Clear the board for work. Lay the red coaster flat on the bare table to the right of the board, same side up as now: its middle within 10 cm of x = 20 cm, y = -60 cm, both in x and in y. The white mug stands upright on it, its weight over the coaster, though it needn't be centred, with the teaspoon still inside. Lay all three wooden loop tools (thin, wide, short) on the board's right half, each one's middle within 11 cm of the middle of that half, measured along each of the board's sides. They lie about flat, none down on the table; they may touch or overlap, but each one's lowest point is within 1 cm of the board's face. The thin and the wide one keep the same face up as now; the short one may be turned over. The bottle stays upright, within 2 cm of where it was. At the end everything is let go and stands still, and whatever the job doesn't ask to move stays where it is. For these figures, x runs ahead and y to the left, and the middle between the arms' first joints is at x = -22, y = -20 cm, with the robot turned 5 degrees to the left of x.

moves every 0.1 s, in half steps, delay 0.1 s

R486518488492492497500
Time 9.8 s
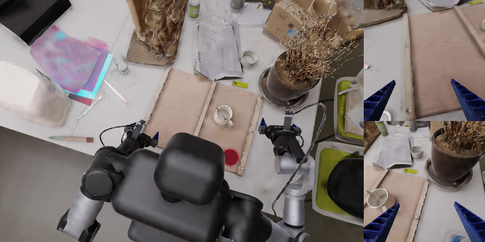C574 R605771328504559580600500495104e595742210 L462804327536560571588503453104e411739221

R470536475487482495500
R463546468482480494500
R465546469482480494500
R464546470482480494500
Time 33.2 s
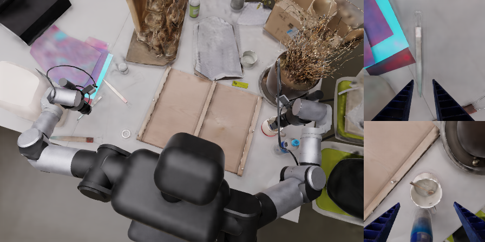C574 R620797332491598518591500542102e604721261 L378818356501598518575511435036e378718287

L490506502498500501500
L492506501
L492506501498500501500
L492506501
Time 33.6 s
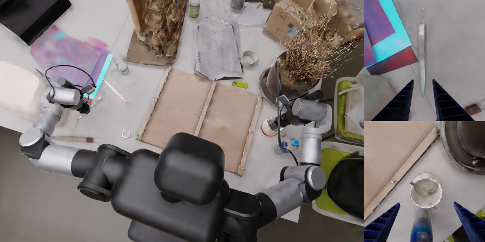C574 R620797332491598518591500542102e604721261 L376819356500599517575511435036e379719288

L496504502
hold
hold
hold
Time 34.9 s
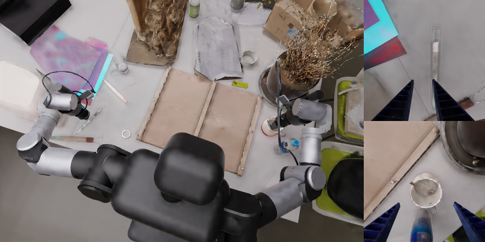C574 R620797332491598518591500542102e604721261 L377822347506599514575505434036e378719284

L506534463496500491500
L501530482
L498526496
L498516505
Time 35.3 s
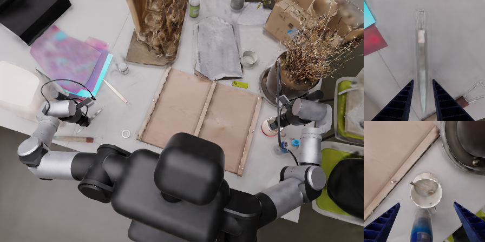C574 R620797332491598518591500542102e604721261 L378828341511599512575499434036e378722280

L499510503
L499504503503500501464
L498502501503500501464
L498500501500500500480
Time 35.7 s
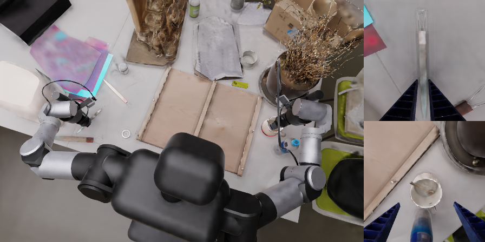C574 R620797332491598518591500542102e604721261 L378830341511599513575500434016e379723280

L499500503500500500490
L498500501500500500490
L500500500500500500490
L502476499
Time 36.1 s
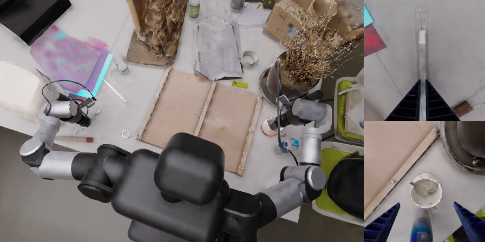C574 R620797332491598518591500542102e604721261 L378830341511599513575500434011e378723280

L504454500
L520430502
L537416500
L528448499
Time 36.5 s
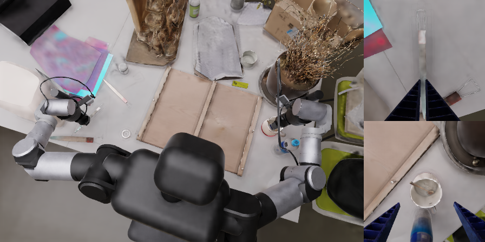C574 R620797332491598518591500542102e604721261 L382816341511599513576500435011e376716278

L508486499
hold
hold
hold
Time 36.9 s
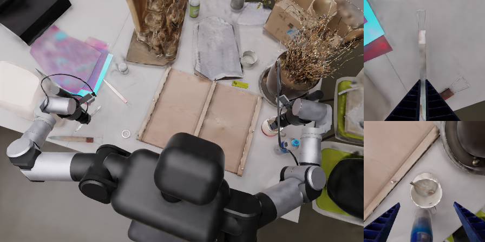C574 R620797332491598518591500542102e604721261 L383815341511599513575500434011e375711278

L527492497
L553486498
L566488499
L568494496
L569498495
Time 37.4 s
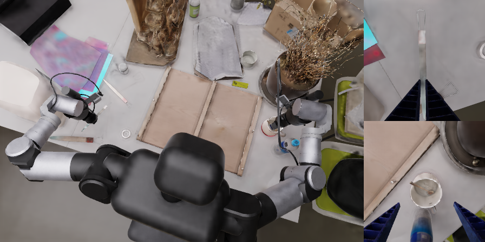C574 R620797332491598518591500542102e604721261 L395813340511599513576500435011e375711279

L570498497
L570498497499502498490
L569500495
L569500495
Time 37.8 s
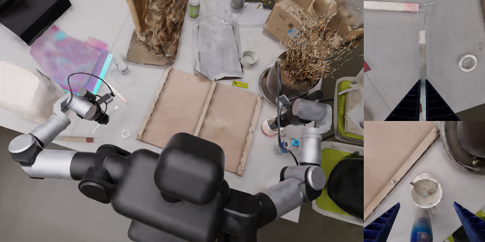C574 R620797332491598518591500542102e604721261 L409813340511599512576500435011e376713282

L571500494
L570500497
L570500497499502498490
L570498497
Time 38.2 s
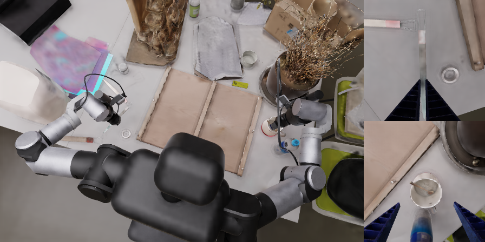C574 R620797332491598518591500542102e604721261 L421813339511599512576499435011e378718285

L570498497
L570500497
L570500497499502498490
L570498497
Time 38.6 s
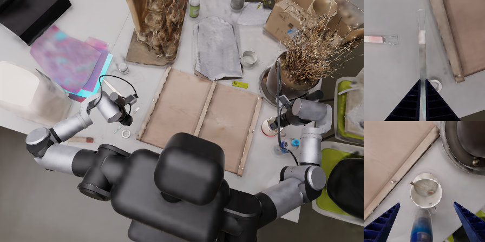C574 R620797332491598518591500542102e604721261 L435813338512599511576498435011e382725290

L570498497
L570498497499500498490
L570498497
L569498500
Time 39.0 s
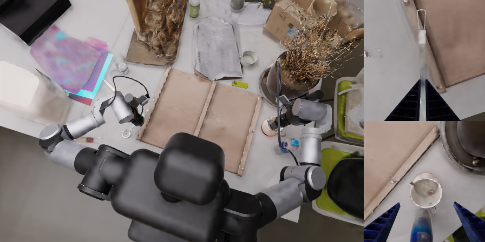C574 R620797332491598518591500542102e604721261 L450813337512599511576497435011e390735296

L570500497
L568500498
L568500496
L566498499499500498490
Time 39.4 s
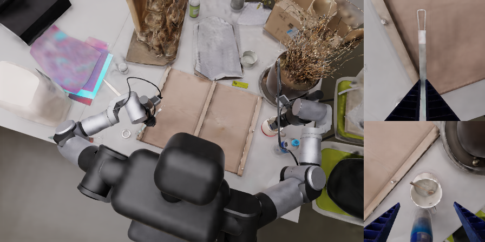C574 R620797332491598518591500542102e604721261 L465813336513599511576497435011e400742302

L566500499
L565500499
L566500497e549508534
L566500499e549502536
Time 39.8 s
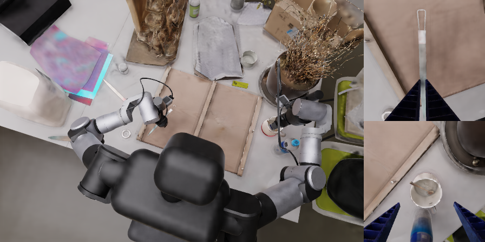C574 R620797332491598518591500542102e604721261 L477813336514599510576496436011e410747306

L568500498
L566500497499500498490
L564500497
L565500499
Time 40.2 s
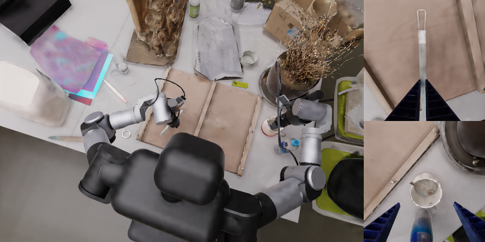C574 R620797332491598518591500542102e604721261 L491813335515598509576495435011e421749312

L566500499e557492528
L566500497e555486529
L565500499
L566500499
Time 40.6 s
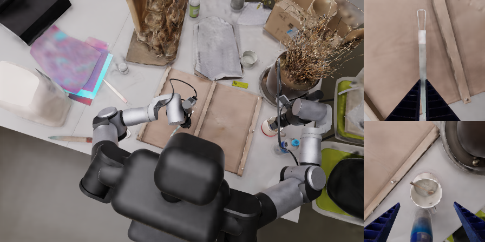C574 R620797332491598518591500542102e604721261 L505813334515598509576495436011e434748316

L565500499
L564500497500498500490
L564500497e557482513
L565504499e557478513
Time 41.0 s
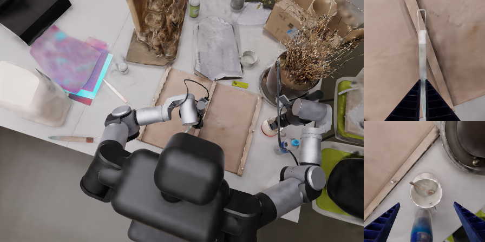C574 R620797332491598518591500542102e604721261 L519813333515598509577494436011e447748317

L565506501
L562514498499500498490
L560520499
L549534499
